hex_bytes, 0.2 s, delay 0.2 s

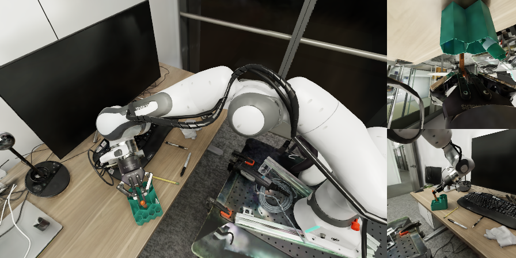R -181 711 278, 34 58 -74, 91 0 42, 14. Camera 837, 0 76 65, 100 0 0

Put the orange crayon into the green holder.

8008008008037F4815F47
